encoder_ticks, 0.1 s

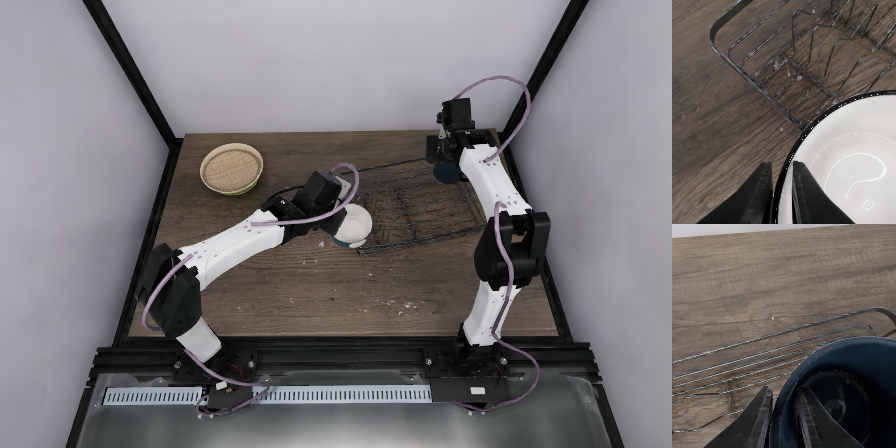R joints 5 108 100 -44 5 8, 500 -275 203, 62 -4 -79, -7 -100 -1, 12. L joints -45 94 75 -30 -9 -6, 337 7 174, 57 -34 -75, -57 -82 -5, 9. Camera -170 -4 958, 51 1 -86, -1 -100 -1
2107,3280,3183,1548,2102,2137,12,1539,3123,2906,1705,1948,1979,9

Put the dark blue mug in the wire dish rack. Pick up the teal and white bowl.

2104,3280,3184,1557,2126,2146,0,1540,3126,2927,1726,1995,1990,0
